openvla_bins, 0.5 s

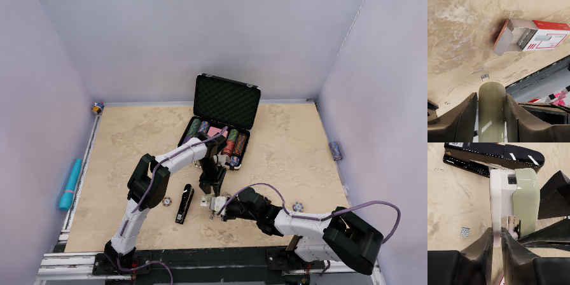R 5 239 952, -86 2 51, 10 -97 21, 9. L 2 206 988, 28 79 54, 89 -1 -45, 28. Camera 1000, 1 -55 -83

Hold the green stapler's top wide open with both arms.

127 128 127 128 127 128 58 128 127 130 130 127 127 0
